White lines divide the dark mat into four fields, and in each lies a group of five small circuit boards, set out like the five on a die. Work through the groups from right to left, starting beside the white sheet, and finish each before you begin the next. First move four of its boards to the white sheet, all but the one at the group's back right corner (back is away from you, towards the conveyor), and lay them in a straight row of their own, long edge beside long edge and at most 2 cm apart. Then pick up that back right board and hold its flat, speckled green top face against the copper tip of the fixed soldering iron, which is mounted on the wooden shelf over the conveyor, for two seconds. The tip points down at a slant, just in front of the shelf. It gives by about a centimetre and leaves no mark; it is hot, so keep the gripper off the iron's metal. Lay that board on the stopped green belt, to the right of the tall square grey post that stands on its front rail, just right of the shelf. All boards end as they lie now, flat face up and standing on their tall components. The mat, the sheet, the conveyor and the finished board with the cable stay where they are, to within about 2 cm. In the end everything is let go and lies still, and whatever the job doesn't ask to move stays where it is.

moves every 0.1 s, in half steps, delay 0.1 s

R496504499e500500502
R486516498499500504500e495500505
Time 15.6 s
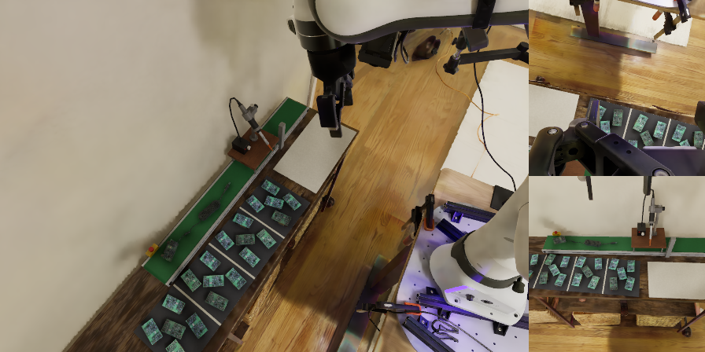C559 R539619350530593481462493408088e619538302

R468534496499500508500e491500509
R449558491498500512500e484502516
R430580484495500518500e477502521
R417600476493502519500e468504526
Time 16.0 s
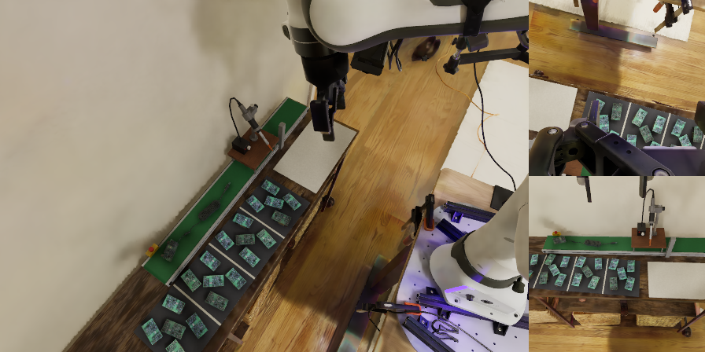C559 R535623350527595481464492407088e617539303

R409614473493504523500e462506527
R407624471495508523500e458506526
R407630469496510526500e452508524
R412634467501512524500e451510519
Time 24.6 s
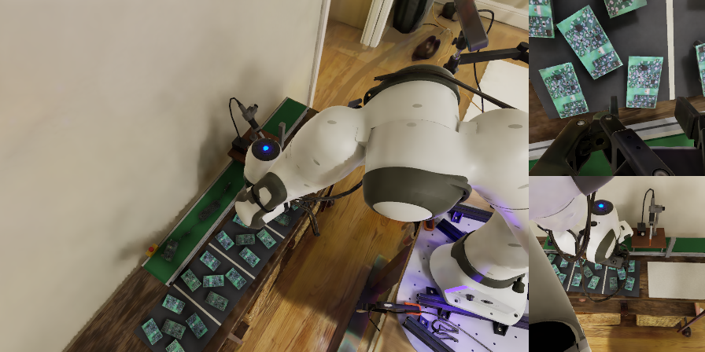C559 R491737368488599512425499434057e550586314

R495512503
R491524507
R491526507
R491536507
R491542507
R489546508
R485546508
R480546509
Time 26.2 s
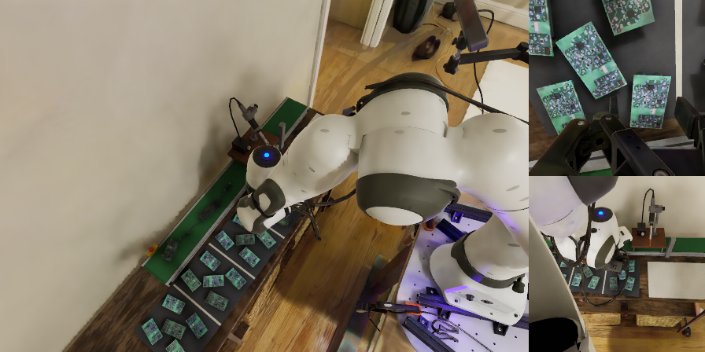C559 R493742367490599512425501433057e549589314

R482522512
R484522512
R488518510
R491512507
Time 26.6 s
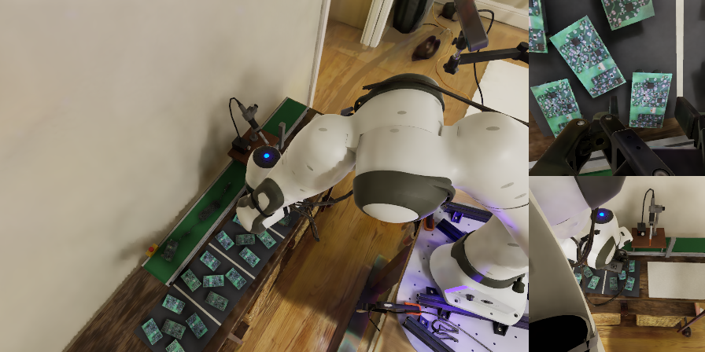C559 R492744368488599512425500434057e548591316

R494504501
R496498497
R499494496
R503494496
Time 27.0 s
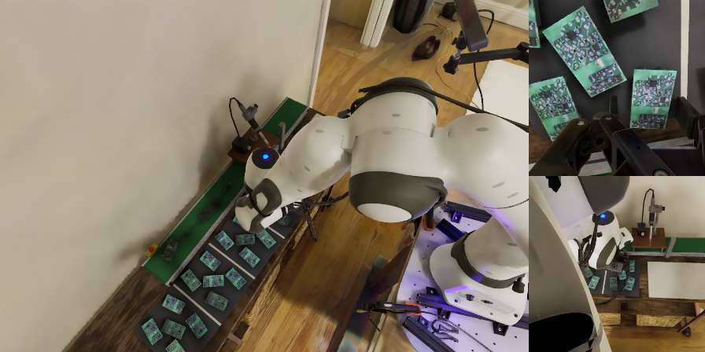C559 R491746369488598513425499434057e548593317

R505494497
R505494497
R505494497
R505494497
R505494497
R505494497
R505494497
R505494497
R505494497
R507496497
R506498499
R506498501
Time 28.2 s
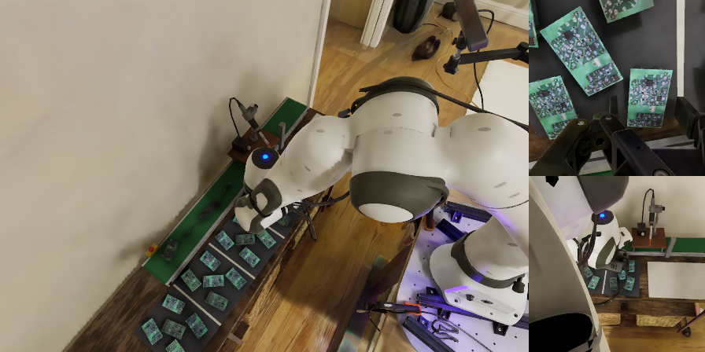C559 R491745368488598513425499434057e548593316

hold
hold
hold
hold
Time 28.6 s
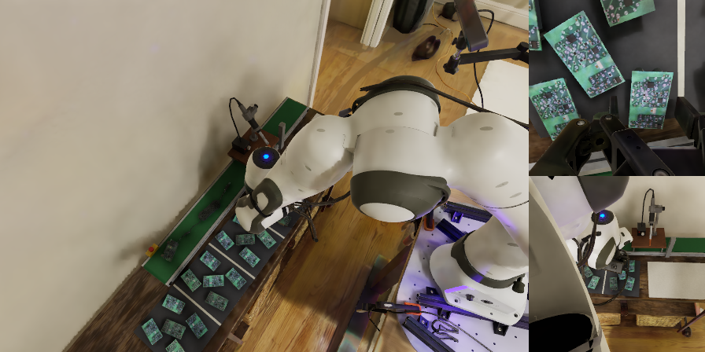C559 R491745368488598513425499434057e548592316

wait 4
R498502500500500498460
R498502500500500498460
R498502500500500498460
R500504498498502498462
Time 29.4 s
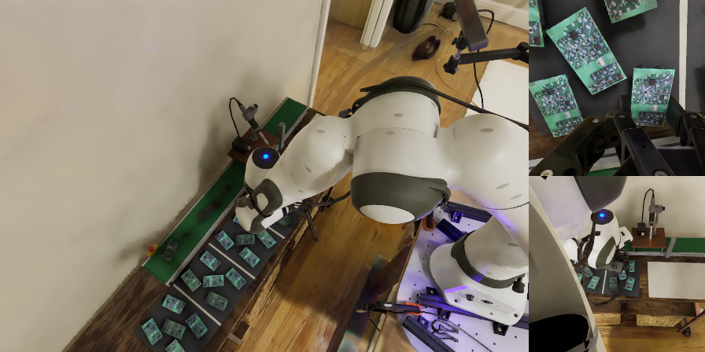C559 R491744369488598513426500433035e548592316

R500504498498502500469
R500504500498502500469
R500504500498502500469
R500504500
R500504500
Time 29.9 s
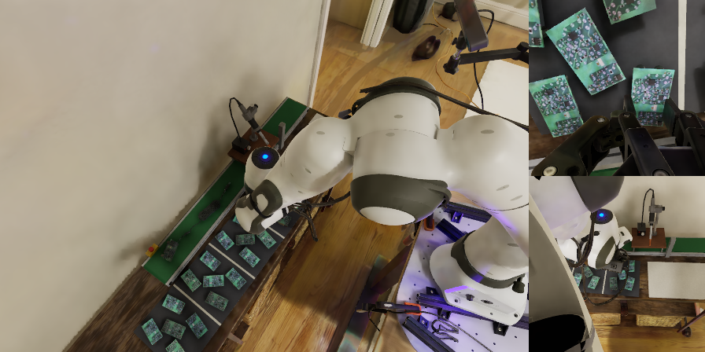C559 R491744368488598513425500433031e548592315

R500504500
R500504500
R504480499
R509458495
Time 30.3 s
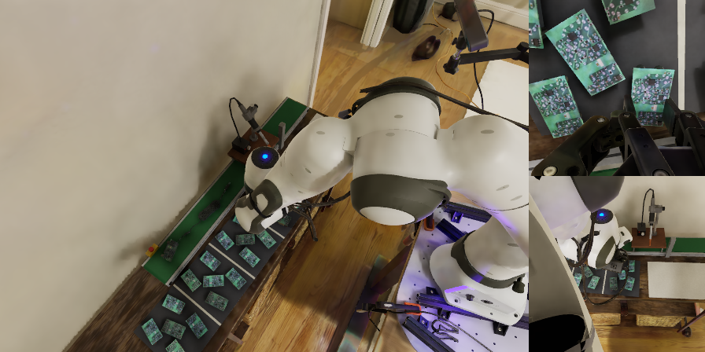C559 R491744368489598513425500434031e548592315

R516432504
R520406513
R540410528502506500490
R559424539502512500490
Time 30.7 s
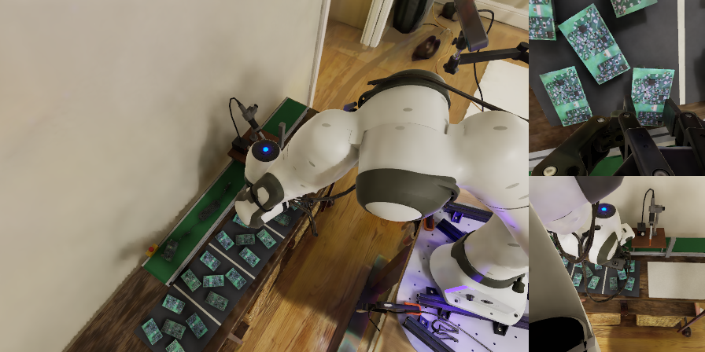C559 R492739370489599512424499435031e550588315

R574442547502518500490
R582464552502524500490
R583476556502530500490
R580480560502534502490
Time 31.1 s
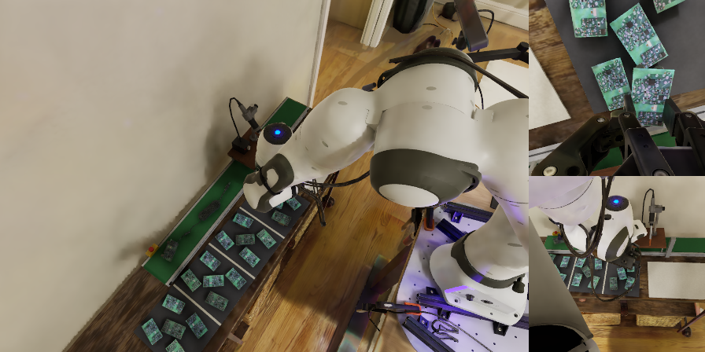C559 R502732378491599513418500443031e553581317

R555482542502524502490
R553480542503524505490
R554480544503528505490
R565478552503532505490
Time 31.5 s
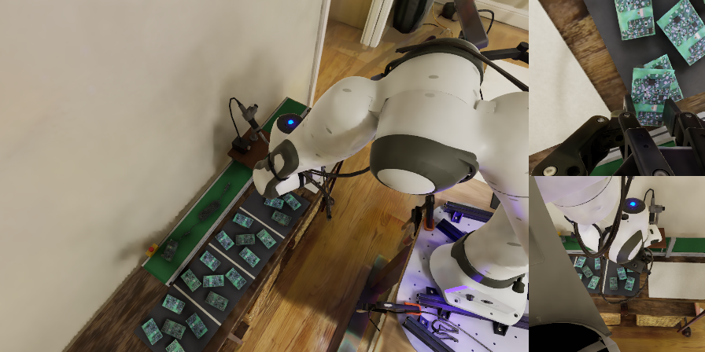C559 R512732386494599514411501455031e555580321

R552478544504526503490
R554478546504526503490
R558478547503528505490
R565480552503532505490
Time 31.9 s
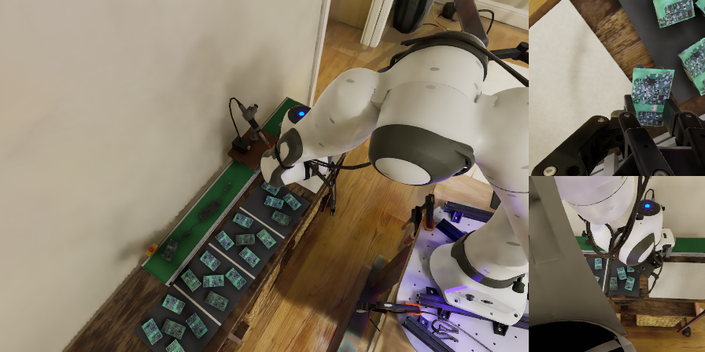C559 R522732394497599515404501471031e556580324

R553480542503524505490
R554480546504526503490
R558480547504528503490
R565480552504532503490
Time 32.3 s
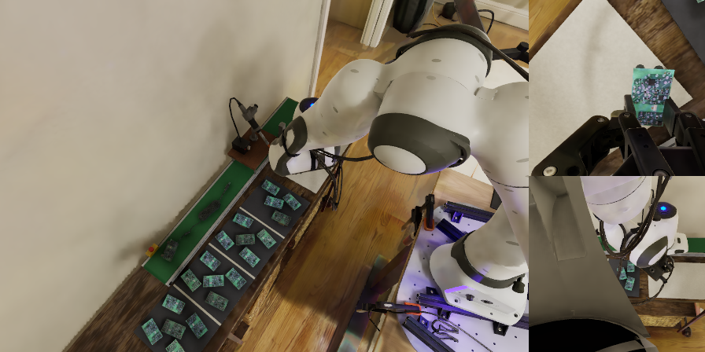C559 R531732401498599516401501483031e558580328

R551482540502524502490
R554486544502526502490
R558486549502528502490
R565488558504532503490
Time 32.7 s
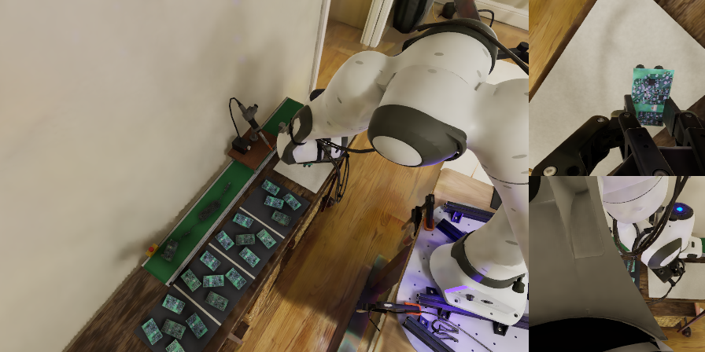C559 R541731409501599516400501499031e559579331

R552490548504526503490
R554492550504526503490
R555496554504528501490
R562496563504532501490
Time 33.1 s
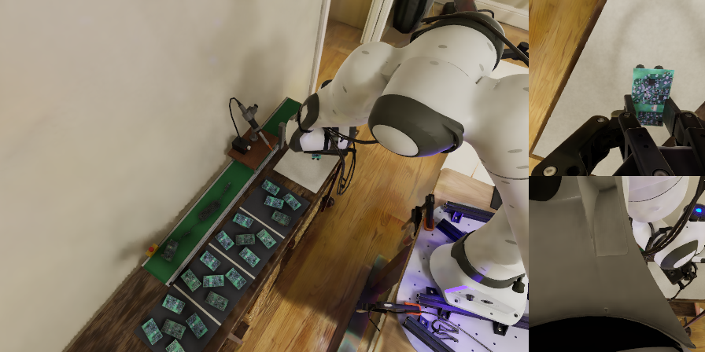C559 R550729415503599515401501514031e561579334

R547498555504524501490
R548500561506524501490
R551502568506528501490
R560504575506532501490
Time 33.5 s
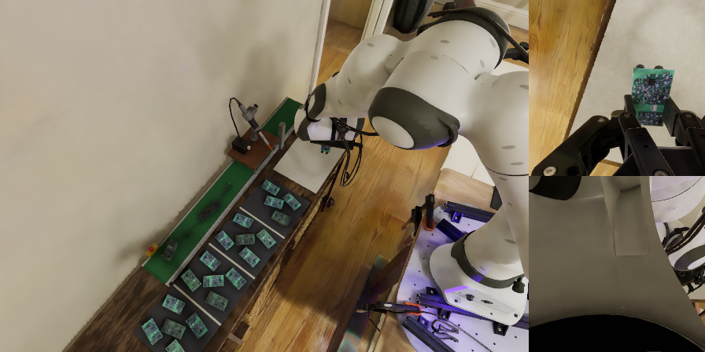C559 R559729420505599515404501527031e563580337

R545504565506524499490
R547506567506524499490
R548506572506526499490
R558506577506530499490
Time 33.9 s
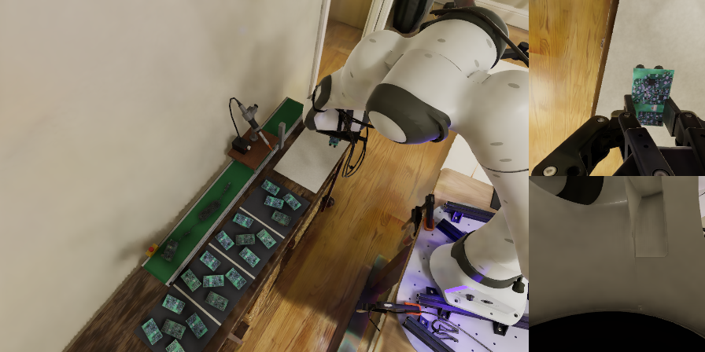C559 R568728428507599514409501541031e564582341

R545506569506524501490
R548512572504518501490
R550518574504516501490
R558520579506516499490
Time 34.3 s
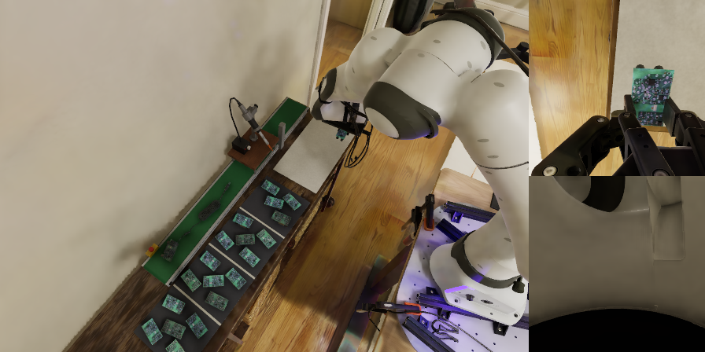C559 R576729435509599513415501552031e565585345

R543518567506510499490
R530534557506506499490
R516544545
R507552537
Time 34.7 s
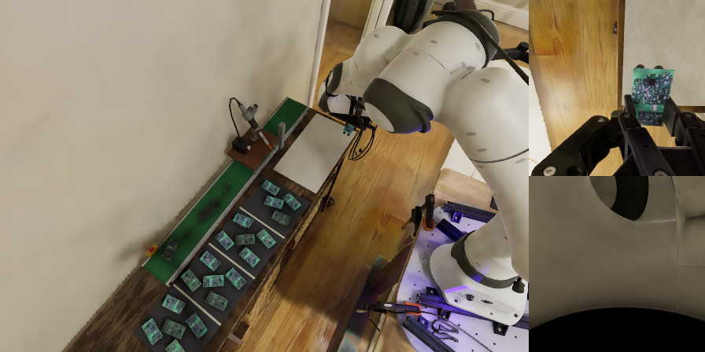C559 R584731442510599512418501558031e567589351

R502542531
R498540528506496499490
R496534526506496501490
R494528525506496501490
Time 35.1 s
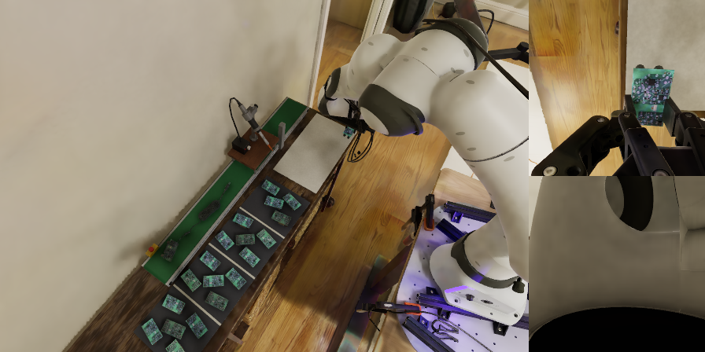C559 R586737443511599511419502558031e567594353

R495526523508496501490
R497524524508496501490
R497520524508496501490
R499520524508496499490
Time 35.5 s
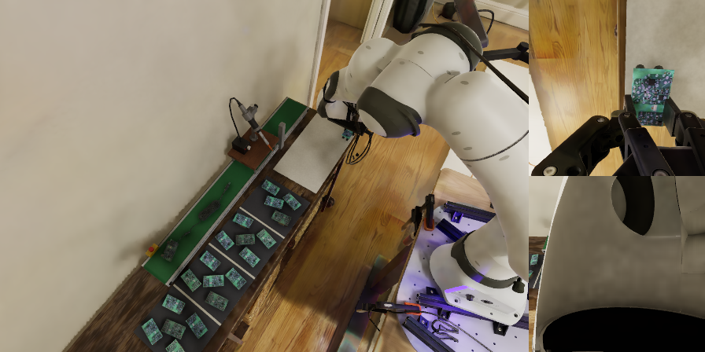C559 R585741443511599511419502559031e567597354

R499518524508494499490
R499518522508494499490
R499518518508496501490
R499514518508496501490
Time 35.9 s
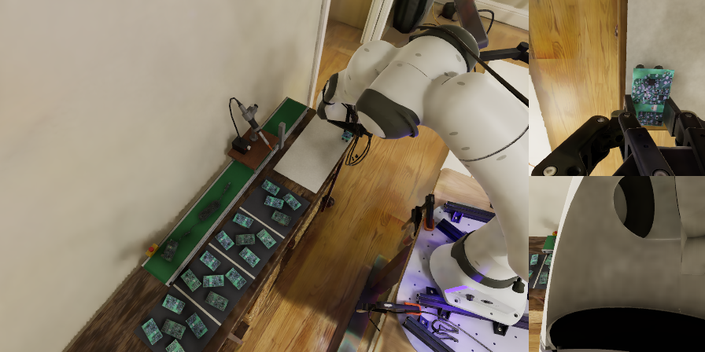C559 R585742443511599511419503559031e567598355

R499510520508496501490
R499506522508494499490
R499504524508494499490
R499504524508494499490
R499504522508494499490
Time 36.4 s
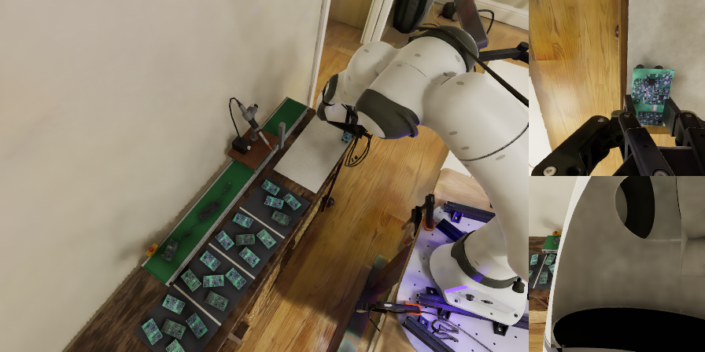C559 R585743443511599511419502559031e567599355

R499506518506494501490
R500506512
R501504508
R501500504
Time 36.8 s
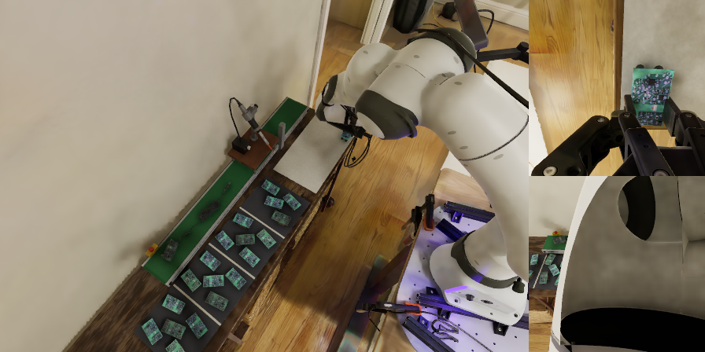C559 R585744445510598514418501557031e567600356

hold
R498496498
R496498497
R499498496
R498496498
R498496498
R500496498
R500496498
R500496498
R500496498
R500496498
R500496498
R500496498
R500496498
R500496498
R500496498500502500520
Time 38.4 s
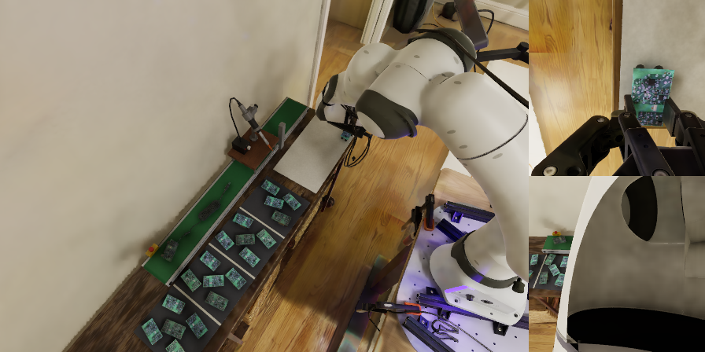C559 R585744446510598514417500557031e568600356

R501498496500502500520
R501498496500502500520
R503500496500502498512
R503500494
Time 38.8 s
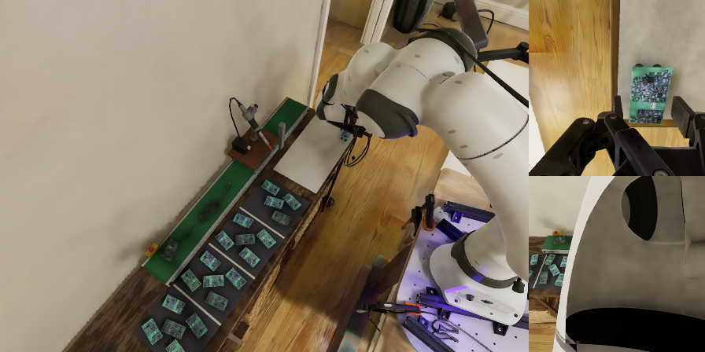C559 R585744446510598515418500557051e568600356

R503502494
R503500494
R503500496
hold
hold
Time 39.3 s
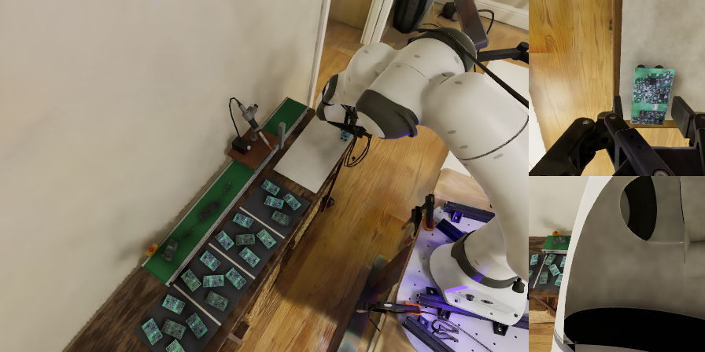C559 R585744445510598514418500557051e567600356

hold
R503482496
R505464491
R491442479
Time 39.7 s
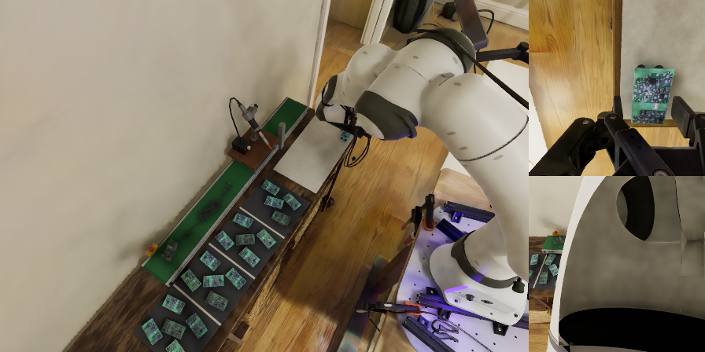C559 R585743445511598515418500557051e567599355

R475426464
R456436443498498502500
R442452425496496501500
R439468415496496501500
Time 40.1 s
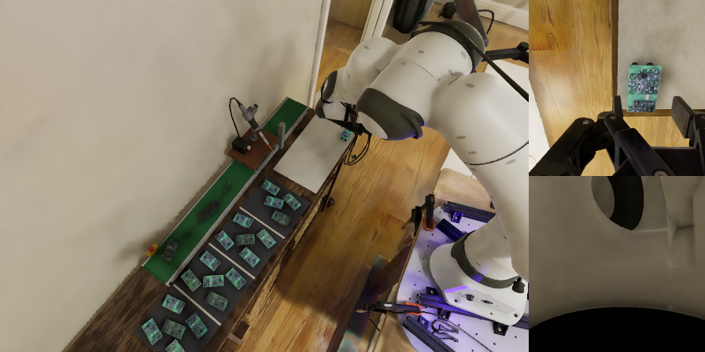C559 R582735442511598516418499558051e565593350

R442482413496496499500
R447490418
R446494422500494500500
R463494446
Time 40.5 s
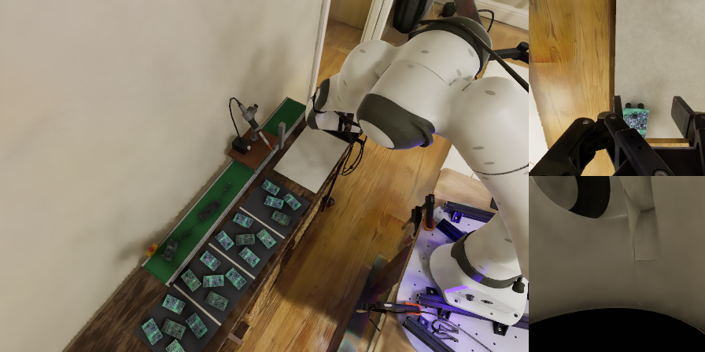C559 R572732429510598515417500556051e561587341

R459496446500496502537
R454496443500498502537
R443496435499498504536
R451494449499498504522
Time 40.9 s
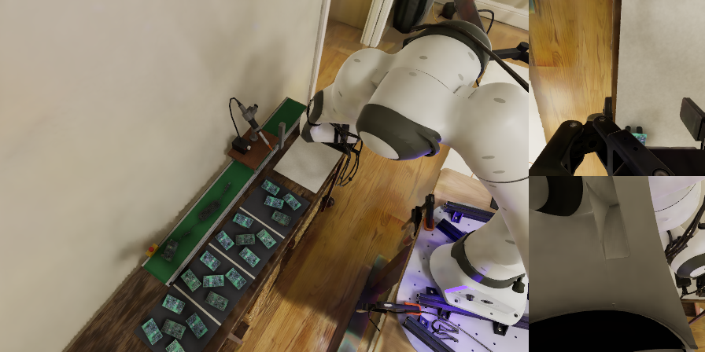C559 R567733420511598515416502555073e559584335

R447494444499496504508
R446494440
R441496431
R453496447
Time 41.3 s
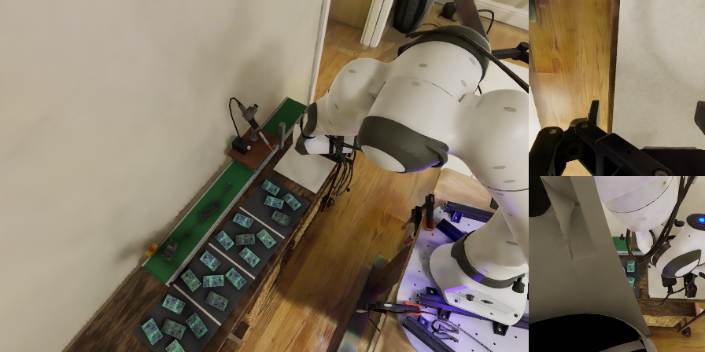C559 R560733411511598514416502554088e557583329

R449496444502498502500
R446496440
R439496433501496504500
R451494449
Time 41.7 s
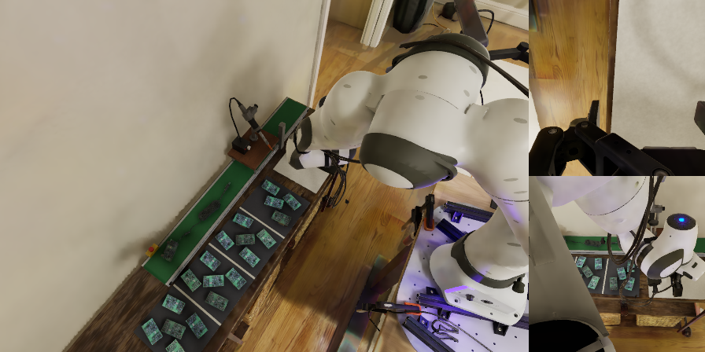C559 R552733400511598515415502553088e554581322

R449494444
R448494442
R439494433499498504500
R449494446
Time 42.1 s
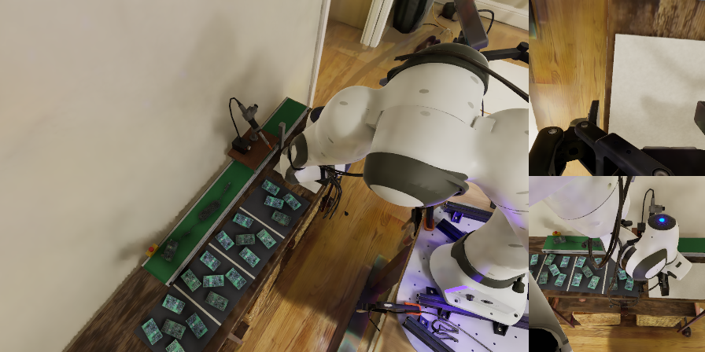C559 R546733392511598515415501552088e553581316

R448496442
R446496440500496502500
R441494435
R452494451
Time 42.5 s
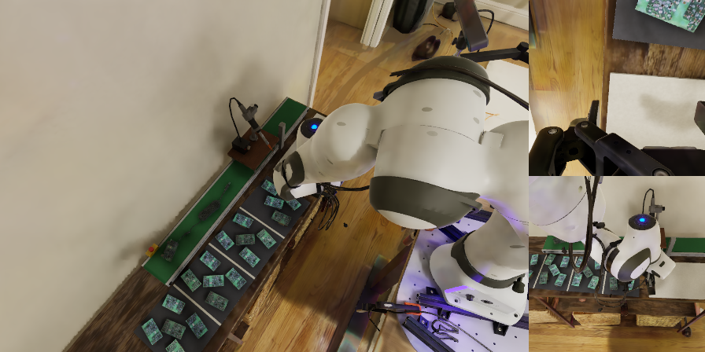C559 R539733383510598516414501551088e552580308

R451494447498496502500
R451494445498494500500
R444494438
R454494451
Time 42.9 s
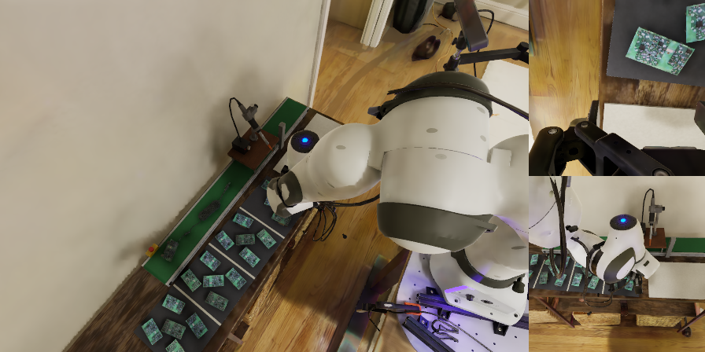C559 R532733374509598516414500550088e552580301

R451496445
R451500445498496500500
R449502444
R456502455
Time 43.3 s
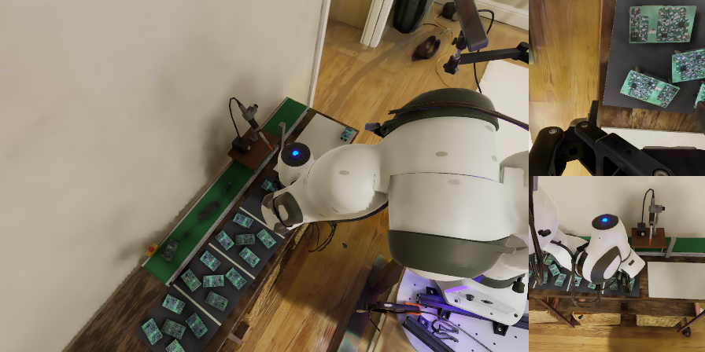C559 R524733363508598516413499550088e552580293

R459506462498494498500
R463510473
R465512479
R466514485
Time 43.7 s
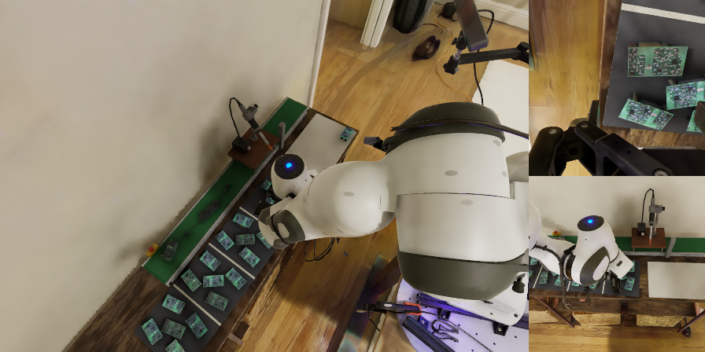C559 R521733357508598516413499549088e553580289

R465516489
R469520494
R472524498
R474530500
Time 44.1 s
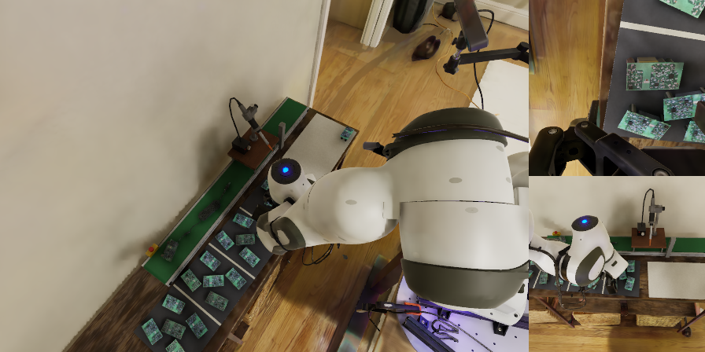C559 R519734354508598516413499549088e553580287

R474532500
R474532500
R474528500
R475524503
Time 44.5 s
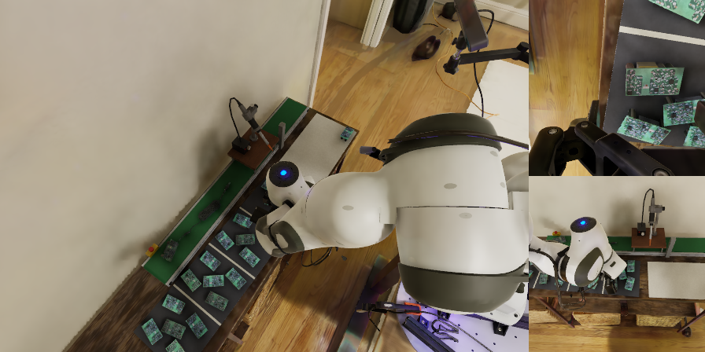C559 R518735353508598516413499548088e552581287

R477520503
R479518503
R479518503
R481518503
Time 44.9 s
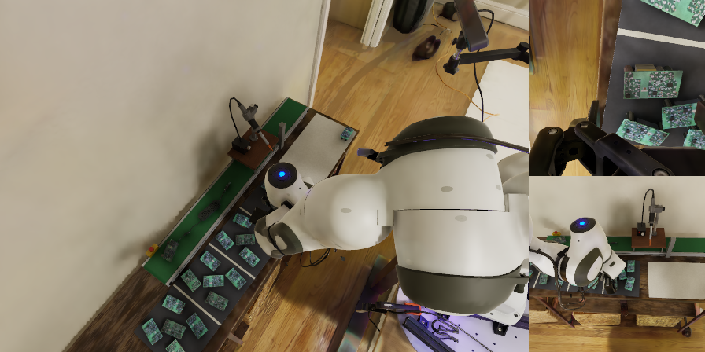C559 R517736353508598516412500548088e551583286

R487514504
R495510505
R499504504
hold
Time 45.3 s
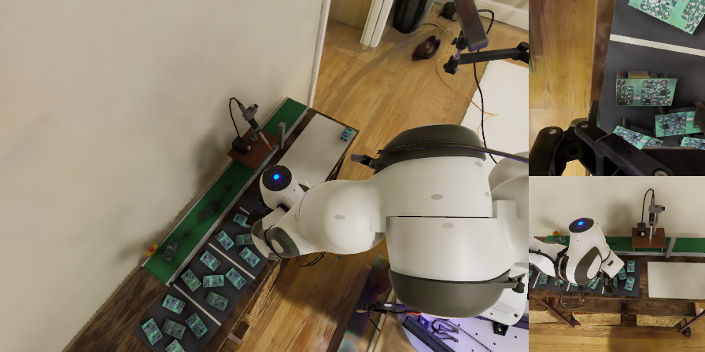C559 R515738353509598517412500547088e550585286

R500496500
R500494498
R499494496
R499494494
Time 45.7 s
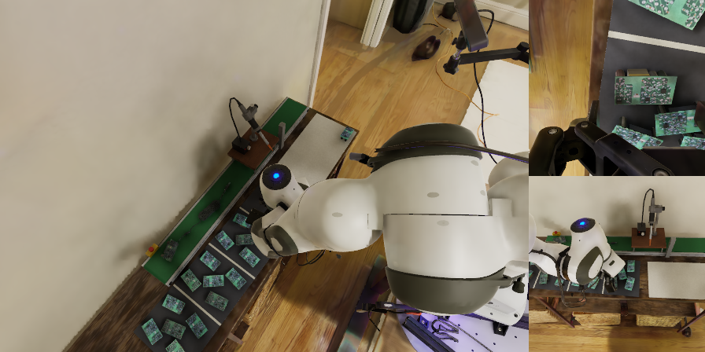C559 R515739354509598517412500547088e550586287

R499494494
R501494494
R501494496
R501494496
R503494496
R505496497
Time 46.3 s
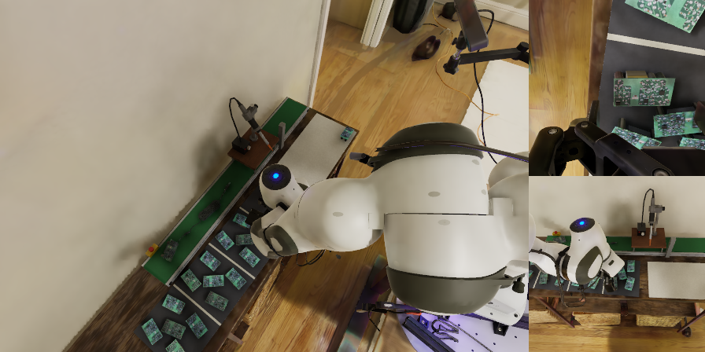C559 R515738354509598516412500547088e550585287

R506498499
R508498499
R508498499
R506498499
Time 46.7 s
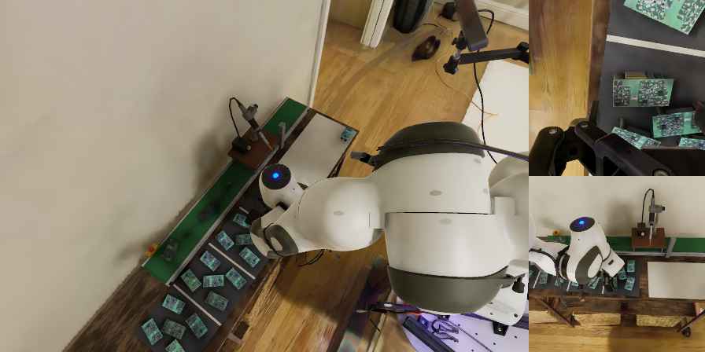C559 R515738354509598516412500547088e550585287

R504498501
hold
hold
hold
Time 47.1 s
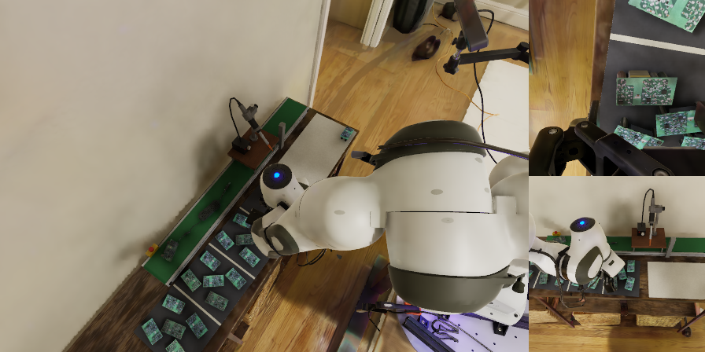C559 R515738353509598516412500548088e550585287

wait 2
R493512503
R489524507
R489524507
R488532510
R486536512
R484540514
